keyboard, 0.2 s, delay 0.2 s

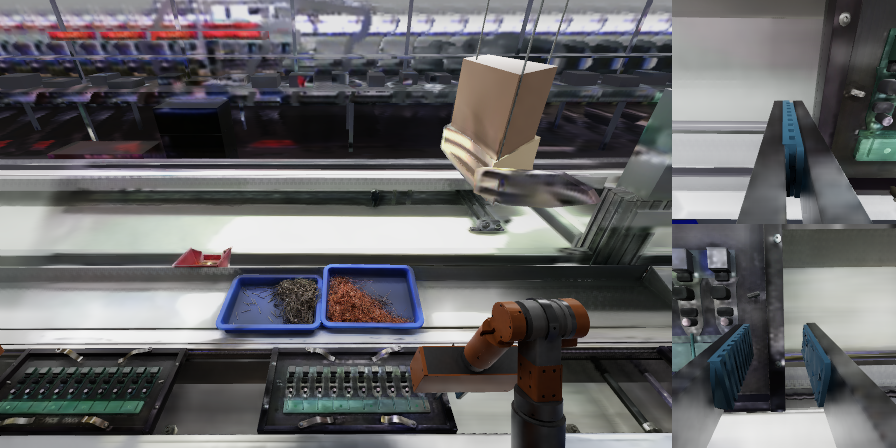R 205 579 341, 0 96 27, 100 0 1, 34. L -698 587 359, -1 100 0, 100 1 1, 0. Base. Camera 607, 0 53 85, 100 0 0

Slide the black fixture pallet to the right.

R> d1 f3 w1 x1 L> f2 w2
